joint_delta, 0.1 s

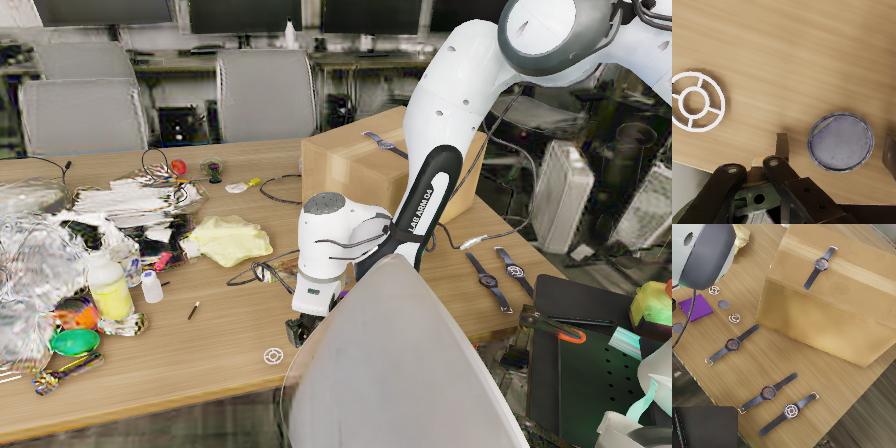R joints -23 60 20 -105 -50 158 -113, 576 24 8, 0 1 -100, -51 -86 0, 59. Camera 309 544 700, 35 -76 -55, -90 -43 3

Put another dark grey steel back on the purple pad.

R500496499496499500504501
